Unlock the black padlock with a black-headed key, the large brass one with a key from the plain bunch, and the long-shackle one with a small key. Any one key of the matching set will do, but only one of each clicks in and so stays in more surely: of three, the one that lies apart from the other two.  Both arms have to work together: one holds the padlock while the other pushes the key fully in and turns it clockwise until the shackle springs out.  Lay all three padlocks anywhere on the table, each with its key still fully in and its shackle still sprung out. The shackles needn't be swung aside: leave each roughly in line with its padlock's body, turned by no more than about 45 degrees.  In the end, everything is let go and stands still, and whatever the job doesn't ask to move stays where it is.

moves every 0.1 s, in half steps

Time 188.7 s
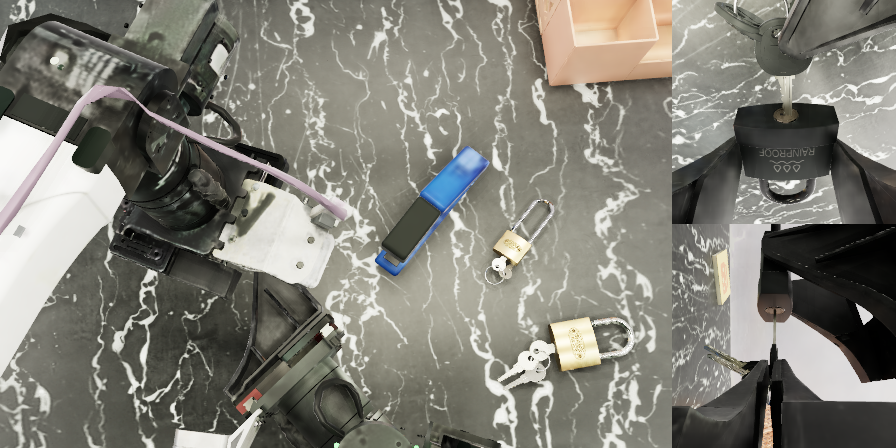C576 R479653280431503573497400501005 L468655288523597489462498408055

R488500491509492499497 L512498516509502495490
R491500496505494501497 L510498510505502497490
R495500499500496504497 L509500504503502498490
R496500500499498505497 L505500497501502497490
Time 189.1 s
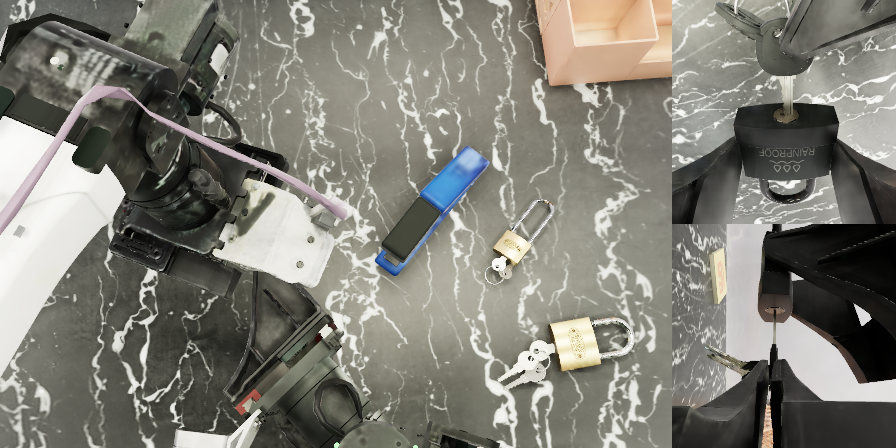C576 R479653280431502573496400499005 L468655288523597489462498408055

R498500501496498505497 L503500494499502498490
R497500499496498505497 L503500494
R497500499497498506497 L504500495
R495500499497498506497 L505500497
R495500499497498506497 L505500497
R496500498496498505497 L505500497
R496500498496498505497 L505500497
R497500499496498505497 L505500497
L505500497
L505500497
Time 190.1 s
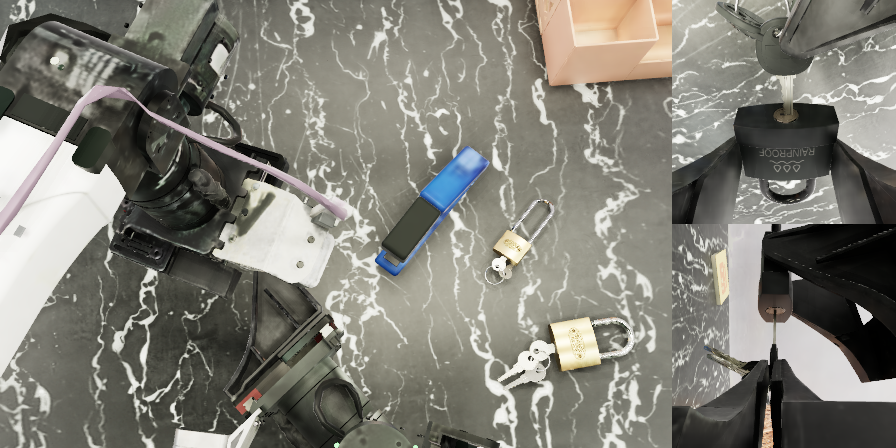C576 R479654280431502573498400501005 L468656288523597489462498408055

R496498498 L504500495
R496498498 L504500495
R496498498 L504500495
R497496499 L502496499
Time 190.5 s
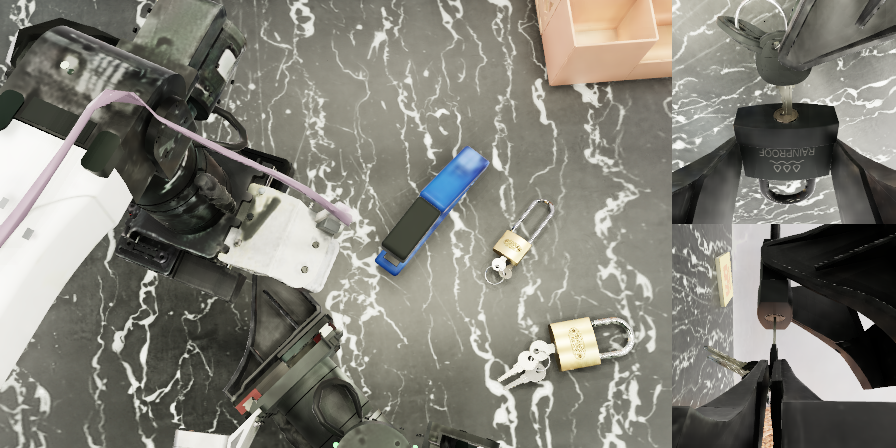C576 R479654280431503572498400502005 L469656287524596488461498408055

R498494501 L497496502
R500494500 L495494503
R500494500 L495494503
R500494500 L495494503
R500494500 L495494503
R500494500 L495496503
R500494500 L497496502
R500496500 L497496502
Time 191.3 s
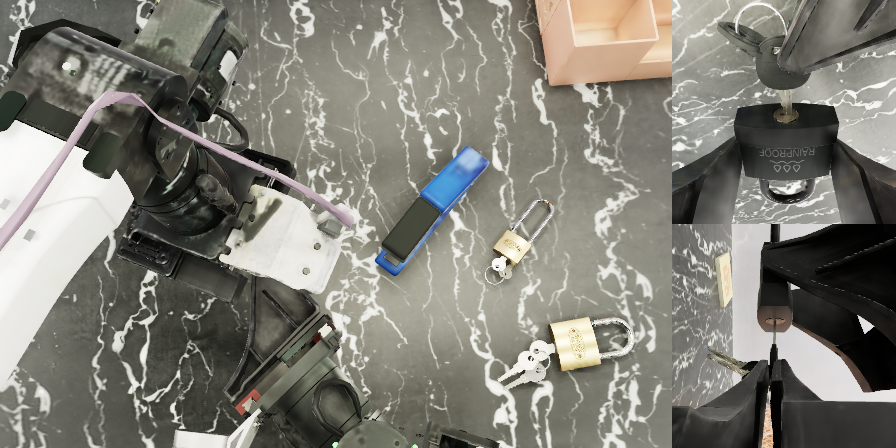C576 R479654280431503572497400502005 L469656287524596488461498408055

R500496500 L497496502
L498496501
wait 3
R502494503499502505497 L497502495497498502490
R501488506496504509497 L495504487493498504490
R502494508497506506497 L495504484493498504490
R503498510495506503497 L496502481491498505490
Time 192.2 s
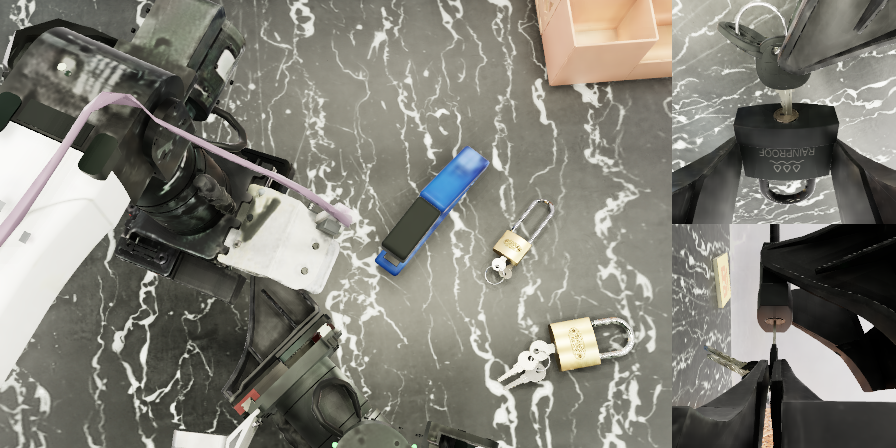C576 R479654280431502572498400501005 L469656287524596488461499408055

R502504508497506499497 L498500485493498504490
R501512506500504496497 L500498488495498503490
R498506504504502495497 L503500494497498502490
R494502501508500498497 L506502499500498500490
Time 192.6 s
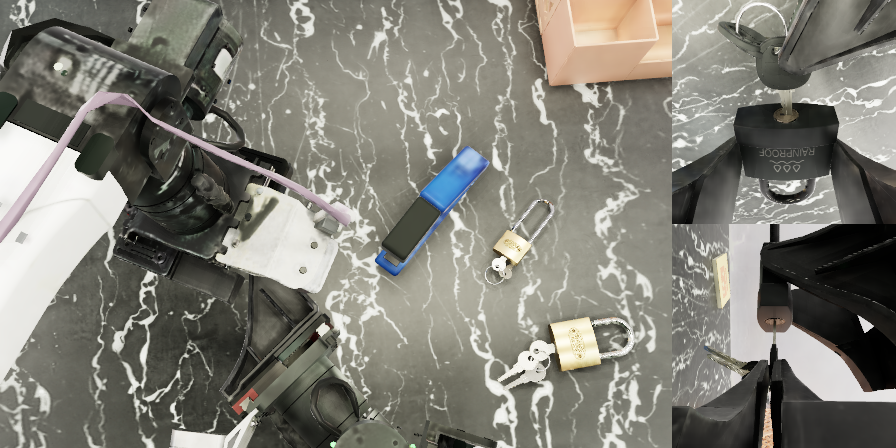C576 R478653280431502572497400501005 L469655287524596489461499408055

R490496499508498502497 L510504506503500501490
R485490497507496505497 L513506511504500500490
R484498496502494503497 L514504513
R484502496497494502497 L517502513506500499490
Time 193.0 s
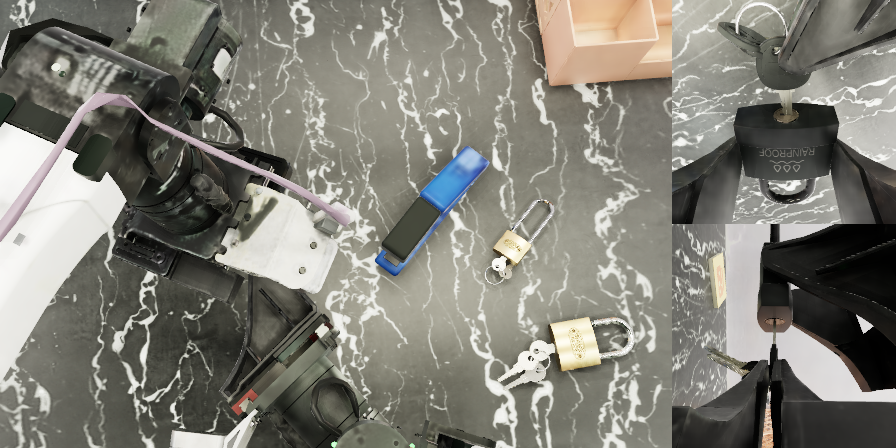C576 R478653280431501572497400499005 L469655287524596489461499408055

R485508497492496502497 L518500511
R487512501488496500497 L517498509
R489508504489498502497 L518502499500500500490
R490502506493500504497 L520504491496500498490
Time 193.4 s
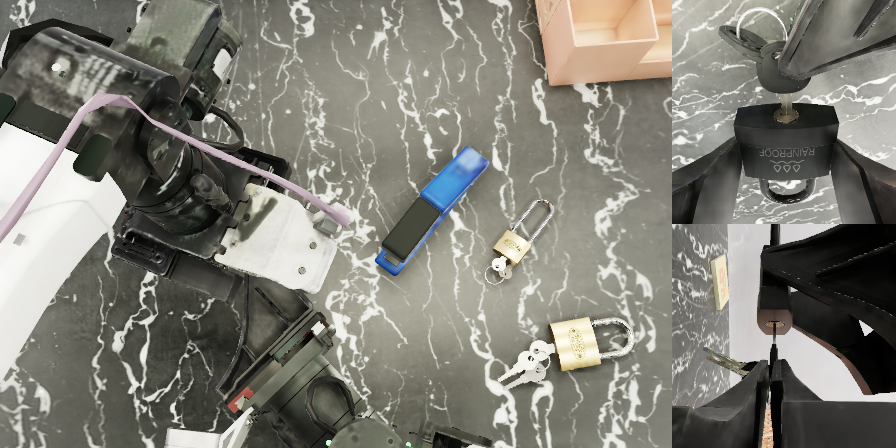C576 R477653280431502572498400501005 L469655287523597489461499408055

R493498504498500504497 L520506483492500498490
R496494505500502504497 L519508482490500499490
R497490506503502505497 L519508477488500500490
R495494503502500503497 L526508478491500496490
R492498502502498503497 L532506479492500493490
R489500502501496502497 L536504479491502492490
R489500502 L536504479491502492490
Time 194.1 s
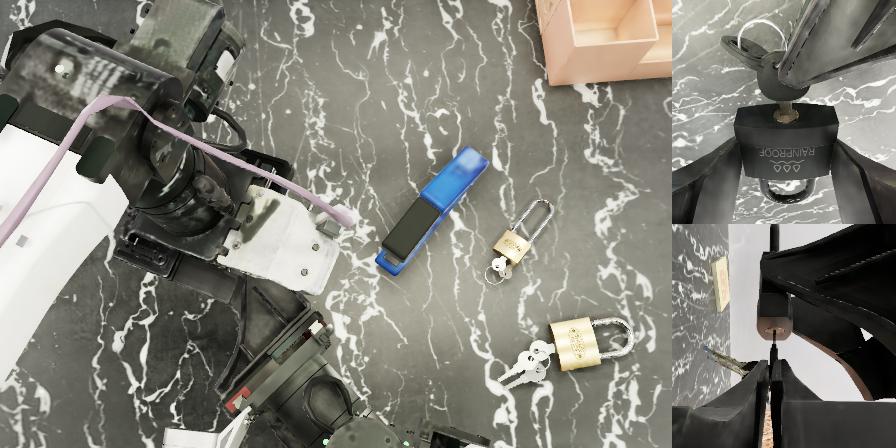C576 R477653280430502572498400501005 L469655287524596489461499408055

R491500501 L535504480491502492490
R491500501 L535504480491502492490
R491500501 L535504480491502492490
R491500501 L535504480491502492490
R491500501 L535504480491502492490
R491500501 L535504480491502492490
R491500501 L535504480491502492490
R491500501 L535504480491502492490
R497502499500500500497 L520504491495500496490
R502502499 L506504503500500500490
R503502498 L505504501
R506502499 L504504502
R499496494504498502497 L509506511503500498490
R494490490507494505497 L512506521506500499490
